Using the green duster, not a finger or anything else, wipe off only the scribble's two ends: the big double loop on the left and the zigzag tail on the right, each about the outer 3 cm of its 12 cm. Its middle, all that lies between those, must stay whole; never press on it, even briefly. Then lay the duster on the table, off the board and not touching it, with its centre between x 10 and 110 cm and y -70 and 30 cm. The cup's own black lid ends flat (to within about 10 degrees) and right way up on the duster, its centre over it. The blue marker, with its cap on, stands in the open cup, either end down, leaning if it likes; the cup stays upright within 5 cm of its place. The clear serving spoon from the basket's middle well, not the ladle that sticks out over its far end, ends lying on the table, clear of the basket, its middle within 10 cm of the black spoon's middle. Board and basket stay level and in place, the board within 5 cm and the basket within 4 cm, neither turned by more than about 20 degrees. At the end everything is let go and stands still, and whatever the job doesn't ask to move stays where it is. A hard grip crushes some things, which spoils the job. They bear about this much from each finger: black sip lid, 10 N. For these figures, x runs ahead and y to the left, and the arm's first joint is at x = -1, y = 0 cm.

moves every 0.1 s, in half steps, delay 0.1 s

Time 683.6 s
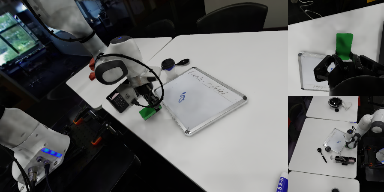C537 R464614373497600500447498585049e419451354

R474518498499496494490
R482524497499498494490
R487526498
R488524499
R490522500
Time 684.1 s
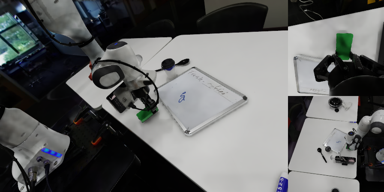C537 R460618373498600500446499584049e420452355

R493520502
R495518504
R498518503501498496490
R500512503
R503508502
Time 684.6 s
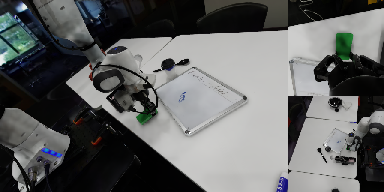C537 R458622373498600500446499584049e421455356

R504502501
R504500501
R504500501
R504500501
hold
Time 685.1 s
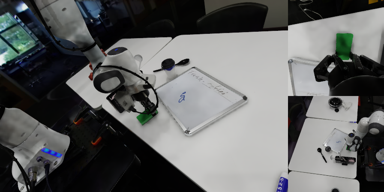C537 R459622374499600500445499583049e422455356

hold
hold
R497500498
R495500496
R495500496
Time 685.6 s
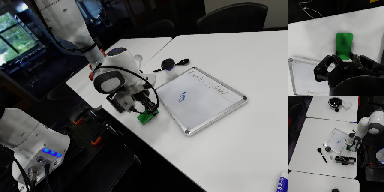C537 R459622374500600501445499583049e422456356

R497500498
R496500499
R496500499
R497500498
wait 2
R497500498499500502520
R497500498499500502520
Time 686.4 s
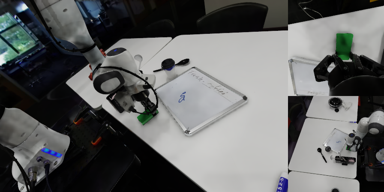C537 R459622374500600501445499584049e422456356

R497500498499500502520
R500498500500500500513
R505498504
R506496505
R506496505
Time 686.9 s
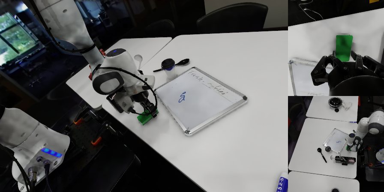C537 R458622373499600500445499584069e422456356

R508496503
R506496505
R505496504
R503498502
hold
R502470501
R502442501
